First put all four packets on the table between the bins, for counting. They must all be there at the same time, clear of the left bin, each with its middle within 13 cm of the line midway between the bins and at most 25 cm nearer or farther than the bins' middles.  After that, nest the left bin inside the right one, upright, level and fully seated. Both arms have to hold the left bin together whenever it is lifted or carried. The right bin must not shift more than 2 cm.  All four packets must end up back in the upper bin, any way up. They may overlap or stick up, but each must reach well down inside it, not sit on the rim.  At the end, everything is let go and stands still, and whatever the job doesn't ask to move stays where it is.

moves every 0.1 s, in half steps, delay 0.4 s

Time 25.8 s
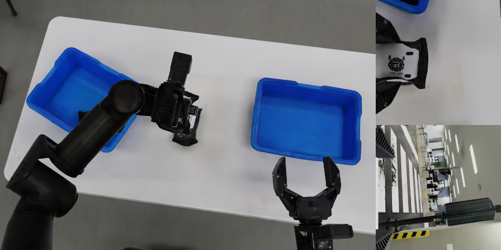C572 R575711306498490599599512503104e553706162 L507751343507594533598501479060e438693278

L541604492
L514610497
L494584501
L497556494
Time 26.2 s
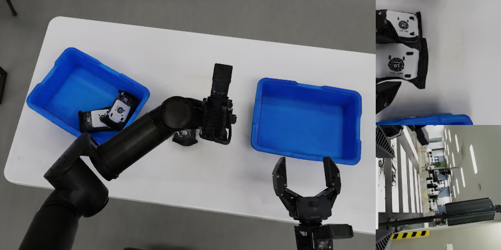C572 R575711306498490599599512503104e553706162 L530759339505594534599500486060e454693278

L502524498
L500508498e497494505
L504502497e495494505
hold
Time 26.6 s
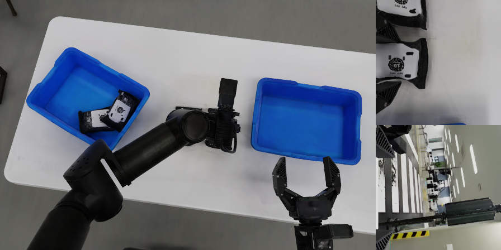C572 R575711306498490599599512503104e553706162 L532775339505594533599500486060e460694276

hold
hold
L500500500500500500518
L500500500500500500518
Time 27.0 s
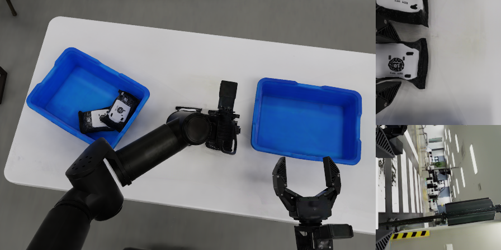C572 R575711306498490599599512503104e553706162 L532777339504594533599501486060e460693277

L500500500500500500515
L500500500500500500507
hold
hold
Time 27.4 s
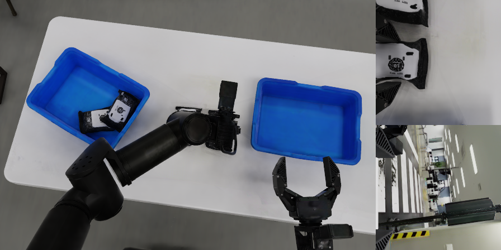C572 R575711306498490599599512503104e553706162 L532777339504594533599501486073e460693277

hold
hold
L500474498
L499446496
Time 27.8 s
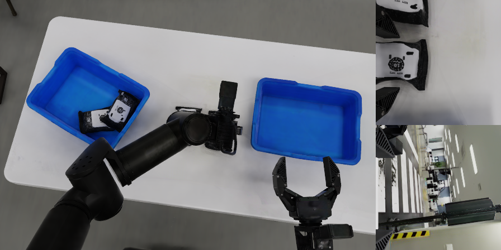C572 R575711306498490599599512503104e553706162 L532776338504594533599501486077e459693277

L497406494
L490382492502504498500
L449400500502520498507
L410428507502534498507e384464530
L376466520502538500506e368454525
L371490519504542501500
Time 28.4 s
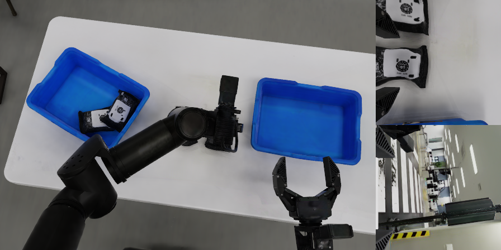C572 R575711306498490599599512503104e553706162 L529758336506594532598500482077e449691280

L366504513502542502500
L368504515502542502500
L367500519502542502500
L369500517500542502500
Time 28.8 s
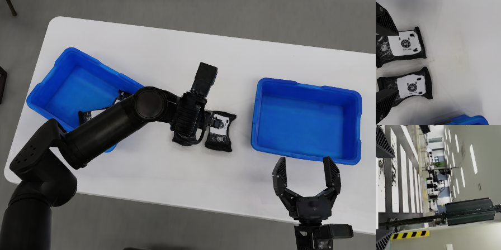C572 R575711306498490599599512503104e553706162 L508752338515594530591499458084e431685282

L367500517502542502500
L364504512502544502500
L355508509501548504500e412438458
L347508509501552504500e424446454
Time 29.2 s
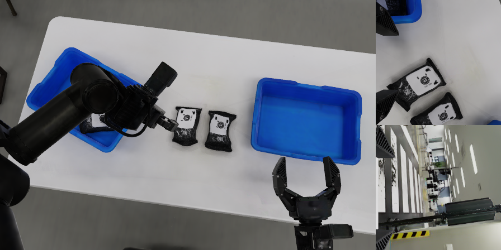C572 R575711306498490599599512503104e553706162 L482753342524594525574499432084e411676280

L345510507499552504500e436458453
L344512505499548504500
L379514505499532504500
L416510508500520502500
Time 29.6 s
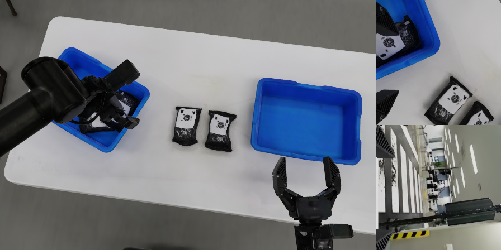C572 R575711306498490599599512503104e553706162 L458754345531593518549500413084e396666273

L460504506500510502500
L480502504
hold
hold
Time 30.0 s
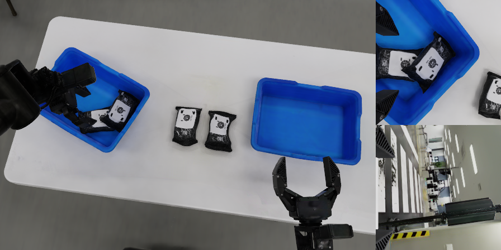C572 R575711306498490599599512503104e553706162 L434755346534594508523500403084e389661267

hold
L513518493499502506500
L524534487496502513500
L540562488496504511500
L542584496499504506500
L524584495
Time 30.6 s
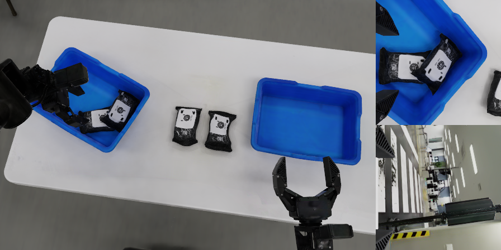C572 R575711306498490599599512503104e553706162 L431757346531595508523501403084e390662268

L509568496
L504550499
L504544497
L502526498
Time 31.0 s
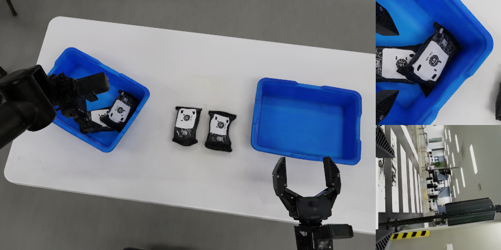C572 R575711306498490599599512503104e553706162 L439770345526596506521500402084e395667272

L498510498
hold
hold
hold
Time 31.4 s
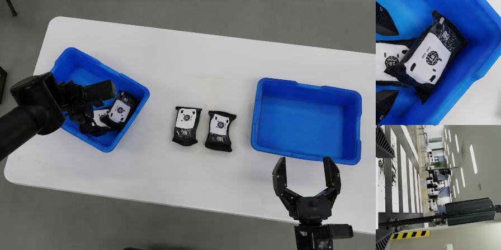C572 R575711306498490599599512503104e553706162 L440778345526596506521500402084e399671274

hold
L500502500500500500460
L500502500500500500460
L502502500500500500460
L499504496500500500460
L499504496498500500460
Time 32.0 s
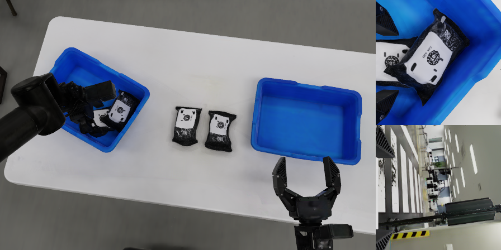C572 R575711306498490599599512503104e553706162 L440778345526596506521500402077e399671274

L499504496498500500460
L479500508
L459498520
L441478530500494502490
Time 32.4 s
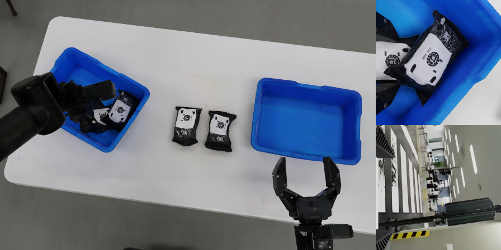C572 R575711306498490599599512503104e553706162 L440778346526596506521501402062e400671274

L437458532500490502490
L466412525502484502490
L492376512502476500490
L514384508502482498490
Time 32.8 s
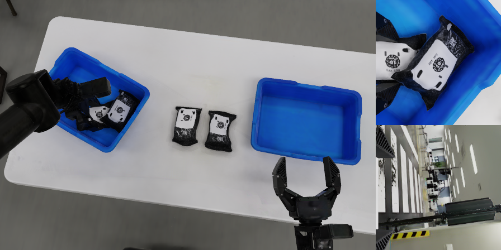C572 R575711306498490599599512503104e553706162 L432776349526596505523499403062e398669274

L514412508504488497490
L509456502502494498490e490494492
L503482504e497504494
L504498497
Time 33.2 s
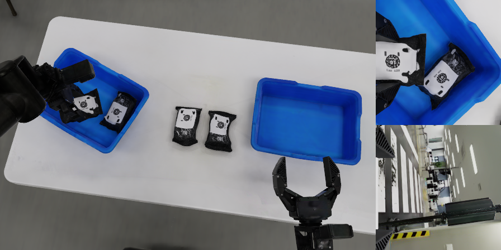C572 R575711306498490599599512503104e553706162 L429758351524597509535500406062e394664272

L504500497
hold
hold
L524498487500492500490
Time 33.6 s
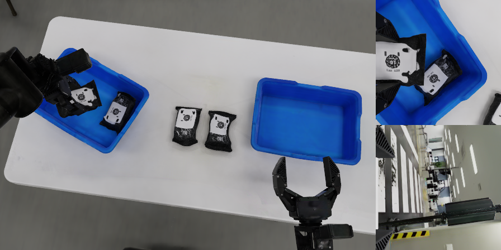C572 R575711306498490599599512503104e553706162 L430752351524596510538500407062e392661271

L548498474500486500490
L585498457500478500490
L608498447500470500490
L626496437500470498490
L623494440500470498490
L623494440499468496490
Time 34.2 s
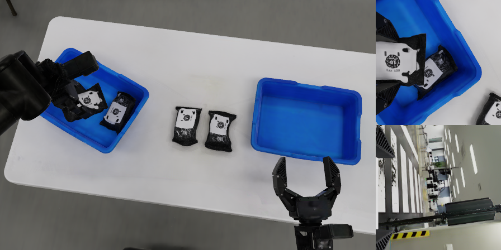C572 R575711306498490599599512503104e553706162 L438752347522597513549501413063e393664271

L625496439499466496490e578598501
L632498432499460496490e565572500
L646496421498454498490e557556501
L658496409496448501490e561556500
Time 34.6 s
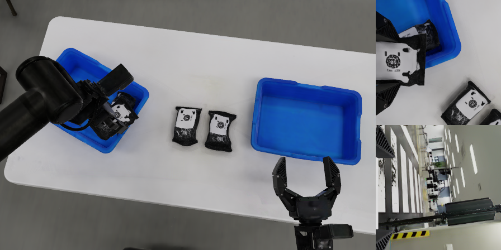C572 R575711306498490599599512503104e553706162 L463752334518596519568501427063e402676273

L659500394491444504490e571558499
L655504387489446504490e581562497
L646506389489454504490e583542507
L629510408494468501490
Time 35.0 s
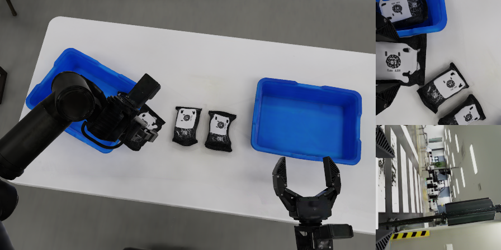C572 R575711306498490599599512503104e553706162 L482751329518595526580501440063e411685274

L614508435500470502490
L595542451502476502490
L572578464502482502490
L535610479498488502490e549524489
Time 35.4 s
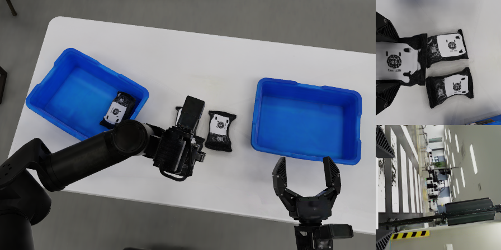C572 R575711306498490599599512503104e553706162 L515752308507597524597499475062e428693276

L509616492e527512493
L489584508
L493554503
L498526498
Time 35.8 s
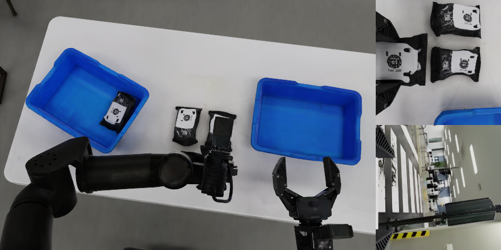C572 R575711306498490599599512503104e553706162 L529765301506597525599498486063e438693278

L496510499
hold
hold
L500502500500500500518
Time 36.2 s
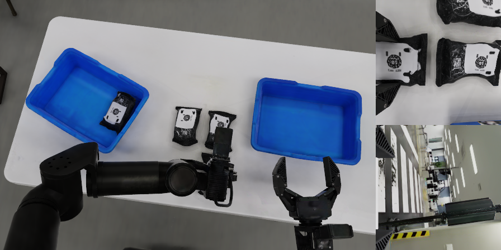C572 R575711306498490599599512503104e553706162 L527777303504596526599500486063e441695277

L500502500500500500518
L500500500500500500515
L500500500500500500507
hold
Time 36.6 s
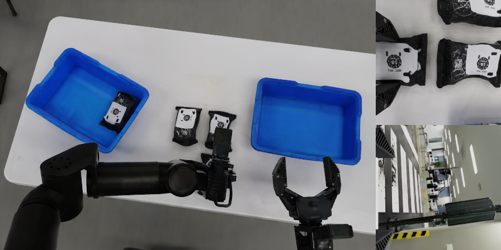C572 R575711306498490599599512503104e553706162 L527777303504596526599500486069e441695276

hold
hold
hold
L500472498
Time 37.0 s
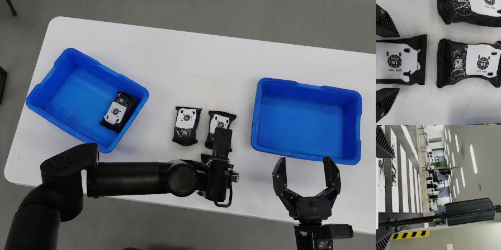C572 R575711306498490599599512503104e553706162 L527777303504596526599500486079e441695277

L499442494
L492398502
L485372505502502498500
L448398535500508492500e421434534
L409438558500514488500e384422524
L377476581500514492500
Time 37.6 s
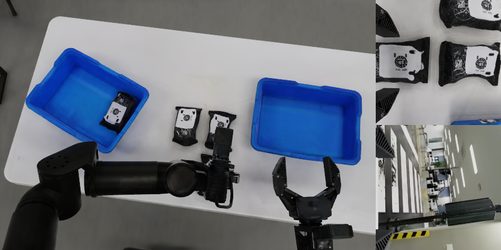C572 R575711306498490599599512503104e553706162 L526767300503597525599501486080e437692278

L382496576498516490500
L379506580498514490500
L375506581498512490500
L375506581498512490500
